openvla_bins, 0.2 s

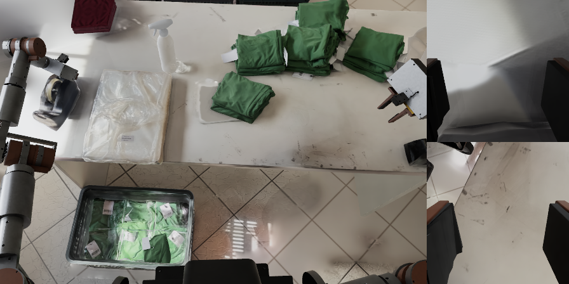R 513 -87 958, -41 55 73, -40 -82 40, 42. L -539 -258 1221, 14 4 99, 90 41 -14, 46. Camera 1033, 1 -44 -90

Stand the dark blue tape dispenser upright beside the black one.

128 128 128 128 128 128 150 129 129 129 127 128 127 164
